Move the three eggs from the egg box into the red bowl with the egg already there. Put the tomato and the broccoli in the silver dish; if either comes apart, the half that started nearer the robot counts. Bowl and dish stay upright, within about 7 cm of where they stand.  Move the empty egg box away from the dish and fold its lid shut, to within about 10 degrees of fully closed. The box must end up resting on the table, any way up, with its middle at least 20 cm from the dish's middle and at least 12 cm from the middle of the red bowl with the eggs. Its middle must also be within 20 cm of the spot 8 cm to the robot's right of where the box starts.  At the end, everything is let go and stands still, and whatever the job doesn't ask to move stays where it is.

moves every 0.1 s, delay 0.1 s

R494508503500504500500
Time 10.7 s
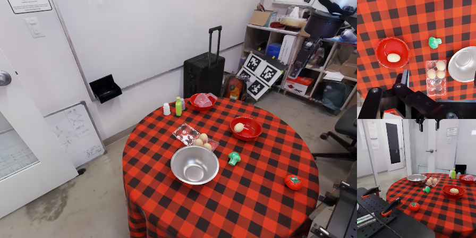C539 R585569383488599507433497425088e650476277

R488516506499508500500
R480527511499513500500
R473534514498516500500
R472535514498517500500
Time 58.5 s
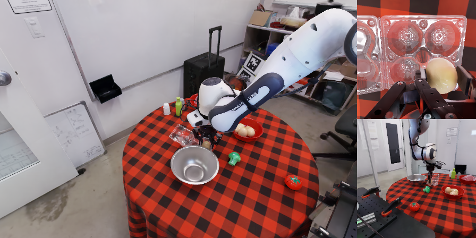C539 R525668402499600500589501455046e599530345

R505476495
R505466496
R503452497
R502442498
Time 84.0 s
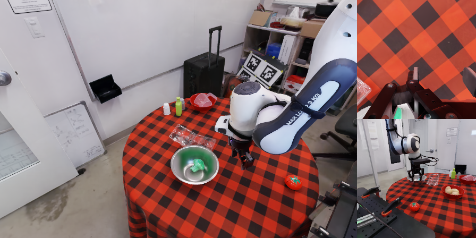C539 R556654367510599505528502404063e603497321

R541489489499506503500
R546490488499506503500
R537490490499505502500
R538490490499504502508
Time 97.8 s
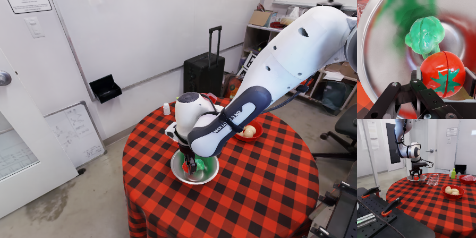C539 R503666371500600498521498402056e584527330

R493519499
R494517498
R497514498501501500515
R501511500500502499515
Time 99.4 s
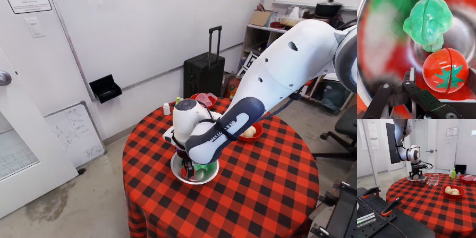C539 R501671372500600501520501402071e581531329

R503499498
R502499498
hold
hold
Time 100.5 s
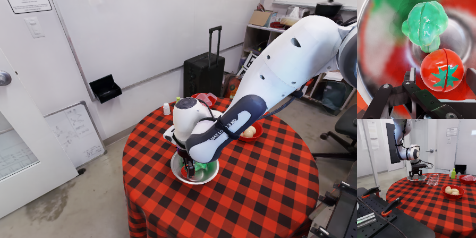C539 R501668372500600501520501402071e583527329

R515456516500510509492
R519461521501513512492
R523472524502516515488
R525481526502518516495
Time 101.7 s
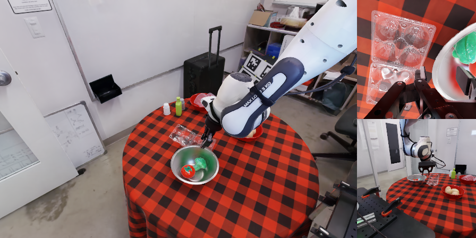C539 R520652395469595511477503403046e602513337

R507499521503510512500
R508503520502509511500
R505505519502508510500
R504505520502508509500
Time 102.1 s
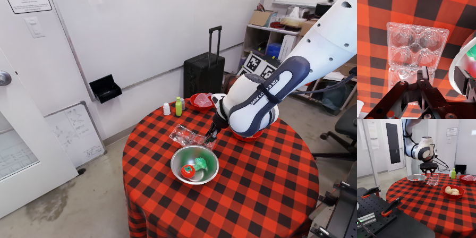C539 R524651400462591516466502406041e608514341

R502505518502506508500
R499507515502505507495
R497508513502503506495
R497509512502503505495
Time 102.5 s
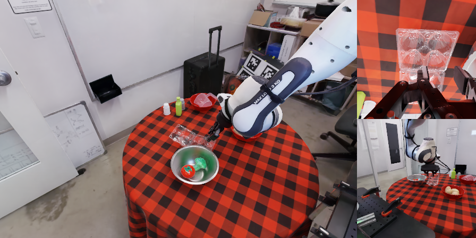C539 R527652404459589518460500409039e611516344

R497509512502502505500
R497509513503502505500
R496508514503502505500
R495506513503501504500
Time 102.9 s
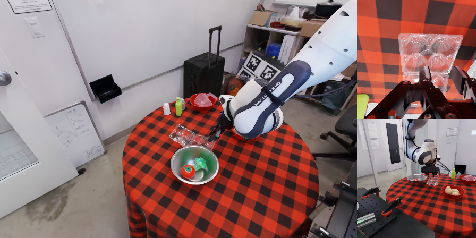C539 R529654405457588520457499410036e612518346

R493504511502500504500
R492502511502500503500
R492502511503499503500
R492502511503499503500
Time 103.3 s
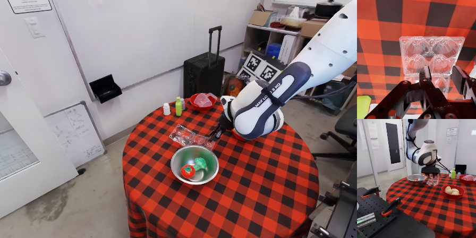C539 R529655405457588520456499410036e613519347

R493503510503499503500
R495503507
R497503505
R498501502
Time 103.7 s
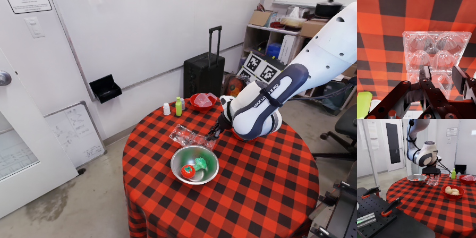C539 R527656408455586522456500410036e613521348

hold
R500498499
R501498498
R501498498
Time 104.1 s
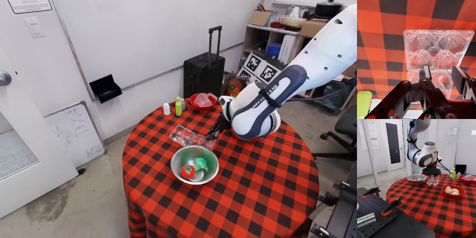C539 R527656408454586522457500410036e613522348

R502499499
R502499499
R502499499
R502499499
R502499499
R502499499
R502499499
R502499499
R502499498
R502499498
R502499498
R502499498
R501499499
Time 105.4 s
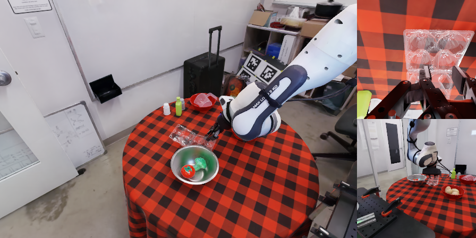C539 R527656408454586522457500410036e613522348

hold
hold
hold
hold
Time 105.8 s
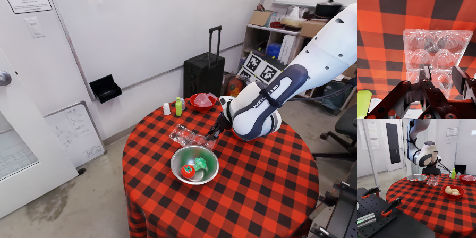C539 R527656408454586522457500410036e613522348

hold
R494510505
R488517508
R485521510
R481525511
R481527511
R482527511
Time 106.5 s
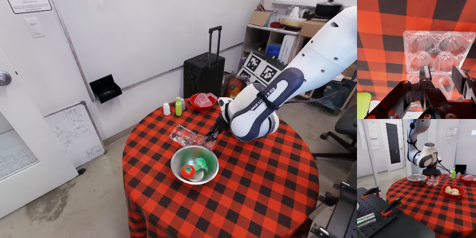C539 R526658409455586522457501410036e611524349

R485522510
R488520508
R490518507
R491515506
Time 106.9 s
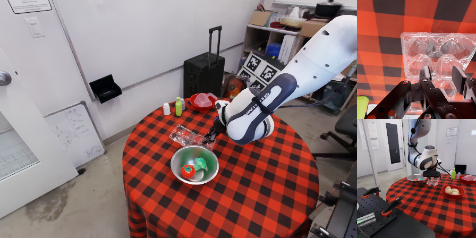C539 R524663410455586522457500410036e609528350

R492512505
R492510505
R492509505
R492509505499500500495
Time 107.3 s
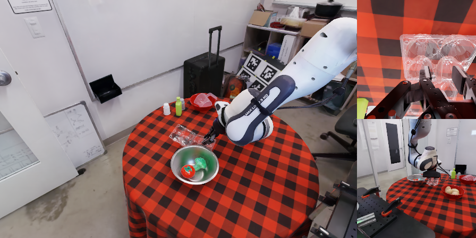C539 R523663410454586522457500410036e609530350

R493510505499500500495
R494509505
R496507504
R497504502
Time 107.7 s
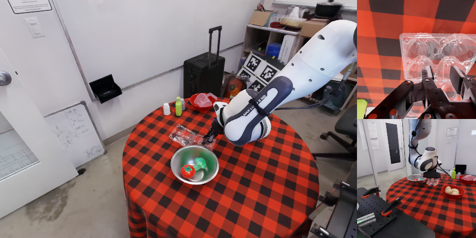C539 R522665411454586522457500410031e608531350

R499501501
hold
R501498499
R501498499
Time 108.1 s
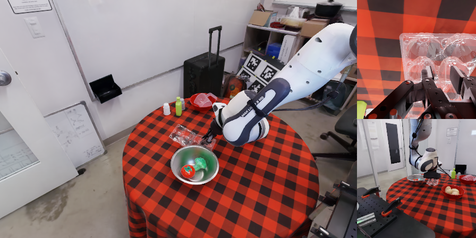C539 R521666411454586522457499410031e608533351

R502499499
R502499499500500499469
R502499499500500499469
R501498499500500500471
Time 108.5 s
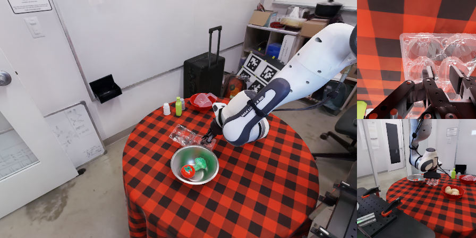C539 R521666411454586521457500410024e608533351

R501498499500500500481
R501498499500500500484
R501498499500500500484
R501498499500500500484
R501498499
R501498499
R501498498
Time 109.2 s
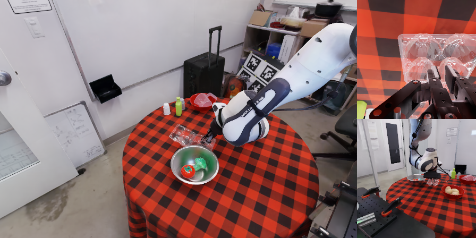C539 R521666411455586522457500410016e608533350

R501499498
R502494497
R502489497
R502489497
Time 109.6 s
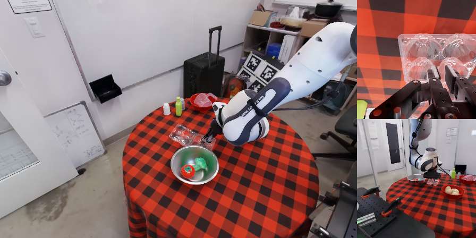C539 R521665411455586522457500410016e608532350

R502492497
R502496497
R501499497
R501500498
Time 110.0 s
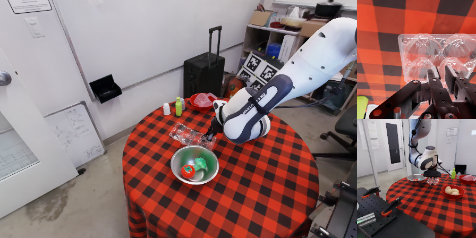C539 R522663411455586522457500410016e608530350

hold
hold
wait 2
R512494495496501493490
R524490490493502486490
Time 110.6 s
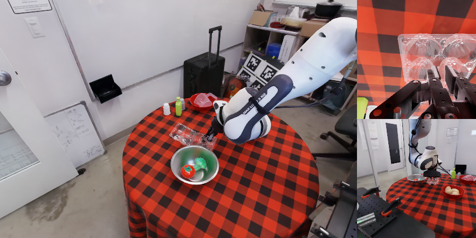C539 R522664410456587521457499410016e607528348

R532485488491502481490
R535480488491503478490
R534483487491503477490
R534489487490503476490
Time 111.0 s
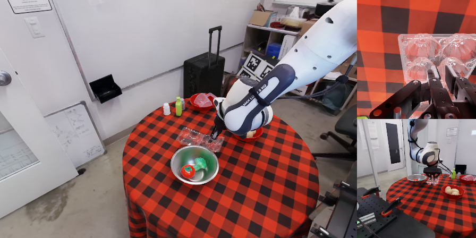C539 R532660407475596510455498411015e604520342

R532496488490503476490
R529501492490503477490
R524505497491502477490
R521507502491501477490
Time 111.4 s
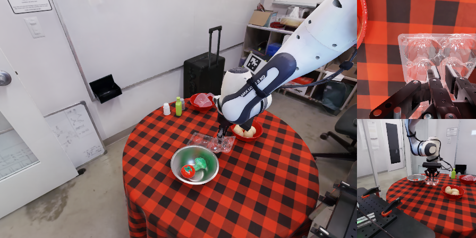C539 R543658400498600497452496413015e599514336

R518509505491501476490
R515513508492500476490
R511518512492500476490
R508521514492500476490
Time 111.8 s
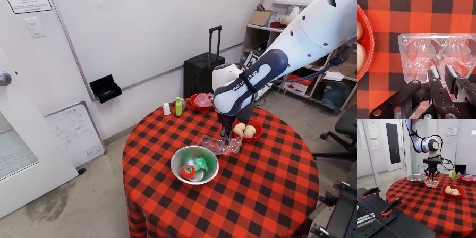C539 R550656397518597484449495414015e595517335

R503524517492500476490
R500525519492500475490
R497525521496499482490
R494524521500498488490
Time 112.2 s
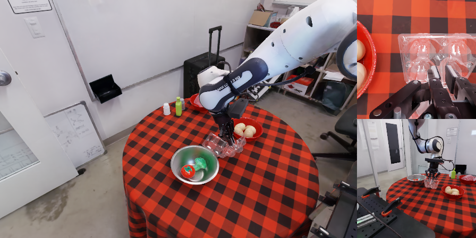C539 R553657396539587469446495416015e589530338

R495522520503497493490
R496517517504497495490
R500512514509498503490
R504510510513498510490
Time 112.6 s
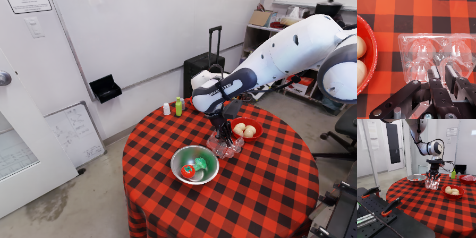C539 R552660398542585470447496415015e588537339

R507508505515499517490
R512501497516499520490
R515494491515499522490
R516492486514499523490
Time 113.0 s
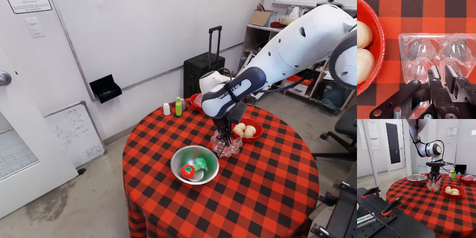C539 R553664403527595484447501415015e591528338

R514493483514498524490
R512494481514498525490
R510495482514498525490
R509496483513498525490
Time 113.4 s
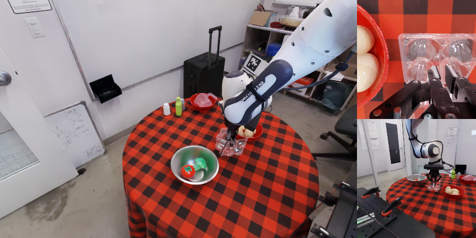C539 R556664401508600496447501415015e598516336

R508497484513498524490
R507498487514498524490
R506498489515498523490
R505499491515498523490
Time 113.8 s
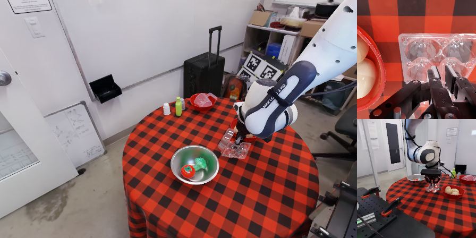C539 R559665398484598509447499415015e609512340

R503501494516498523490
R500504498516498524490
R497504501512498518490
R495503503508499512490
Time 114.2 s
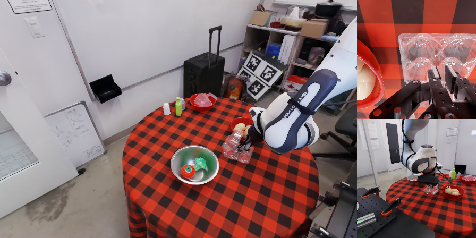C539 R562666395465591521447499415015e623516348

R491499505506499507490
R490498505504499504490
R490498504504498503529
R491498505504498503529
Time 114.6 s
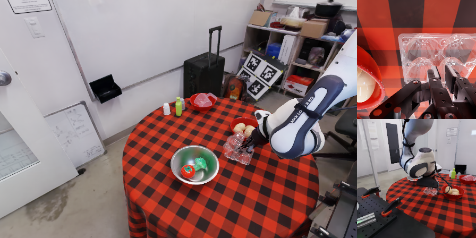C539 R562666395459588524447498415015e628521352

R493498505504499502529
R496499506503499501521
R498499505501500501512
R499499503
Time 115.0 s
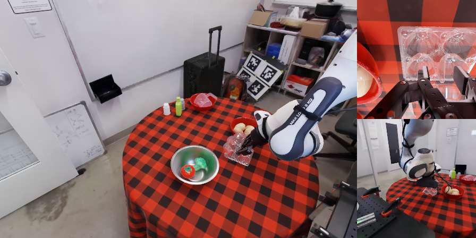C539 R560666396457587526448500414044e628522352

R500499502
hold
hold
hold
hold
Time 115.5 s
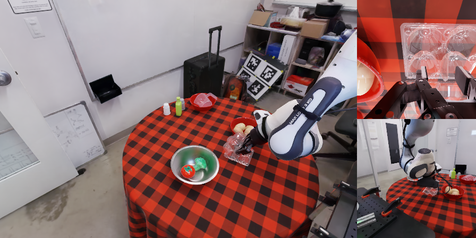C539 R560666397457586526448500415044e629522353

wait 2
R505494495
R511487492
R523472485
R534457478
R534440478498500494500
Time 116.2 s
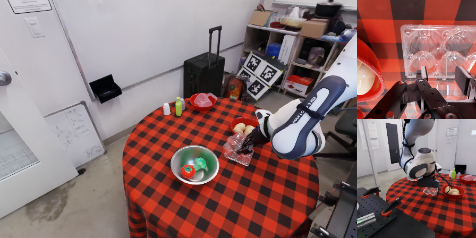C539 R562662395455586526448499414044e632518350

R531429479495500490500
R512432488491500484500
R497437496489501480500
R485454504490502480500
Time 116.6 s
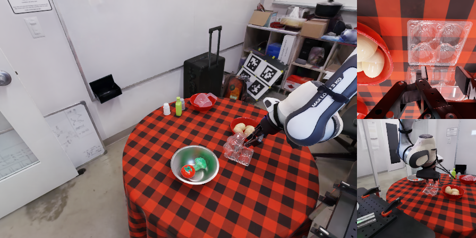C539 R567649393461590520450498413044e635505342

R478468509492503483500
R477481512494503487500
R482491513495503490500
R488497513495504492500
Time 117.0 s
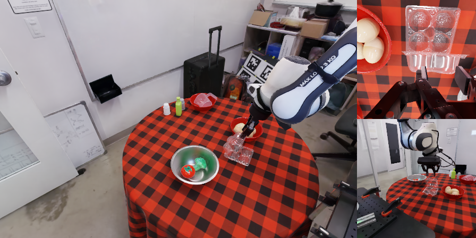C539 R560639395477596513451500413044e624494330

R493499510497504494500
R493500509497503495500
R492501507497502496500
R491501507497502496500
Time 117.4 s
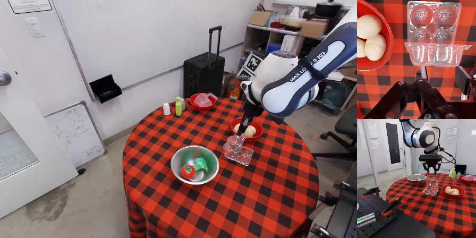C539 R557639397482598510450500413044e620495329

R491501507498502496500
R490501507498502495500
R490501507498502495500
R492500506498502496500
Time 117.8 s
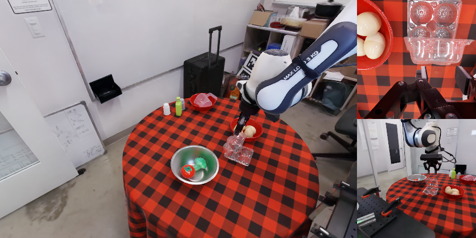C539 R555639399485599508450499414044e618496330

R495500505499502497500
R498500503
R499500502
hold
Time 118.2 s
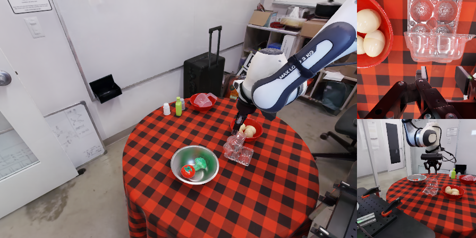C539 R554639399486599507450499414044e617497330

hold
R498499501
hold
hold
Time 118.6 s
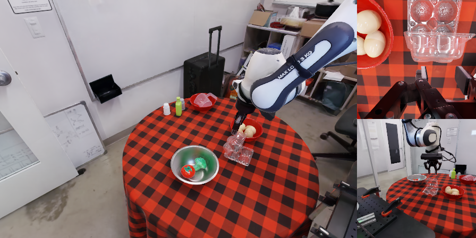C539 R554639400488599507448500414044e616497330

hold
hold
hold
hold
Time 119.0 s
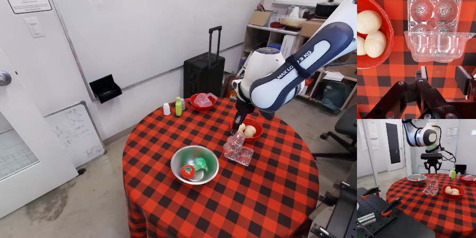C539 R554639400488599507448500415044e615498330

hold
R500509501501501501500
R500517502501502502500
R504525500502502503500
R508530498503502504500
R515528492503502504500
R522524486502501503500
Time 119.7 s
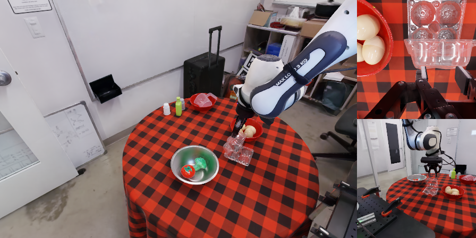C539 R556646400487599508446500416044e615500332

R524521483
R523517484
R518512488
R514511489
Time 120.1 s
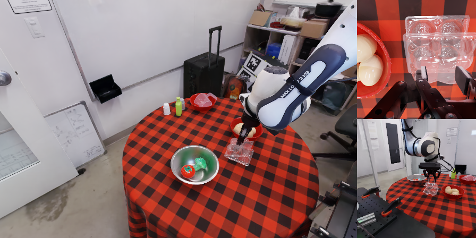C539 R561653396487599508445499417044e615503335

R512510491502498502500
R510510492502498502500
R510509493502498502500
R508506495502498502500
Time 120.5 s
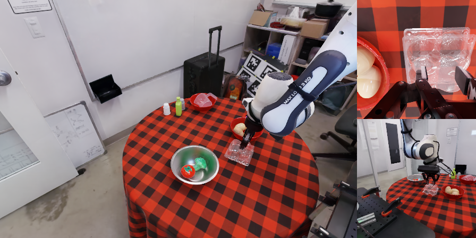C539 R564657393487599508445499417044e615504336

R507505495502498502500
R506505496502498502500
R507505495502498501500
R507506495502498501500
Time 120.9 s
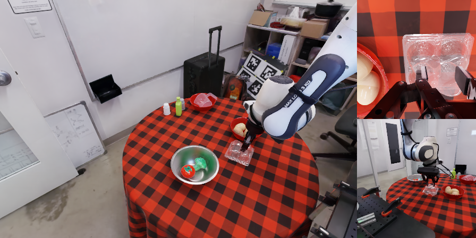C539 R565659393486599508445499417044e615505337

R506505495502498501500
R505503496502498502500
R505502496502498501500
R505502496
